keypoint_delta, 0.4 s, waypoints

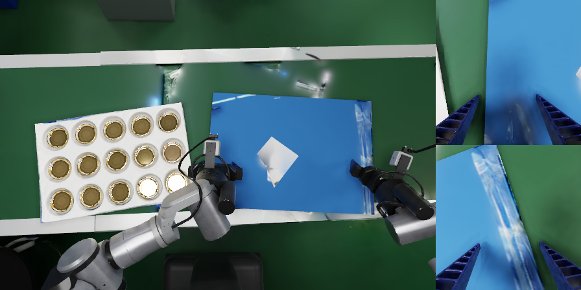R 497 860 89, 11 80 59, 94 11 -32, 92. L 24 859 98, 12 86 50, 99 -12 -5, 90. Camera 877, 3 98 18, 100 -3 0

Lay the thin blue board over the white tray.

R483502498505500499496500501 L515502498495500500504499499
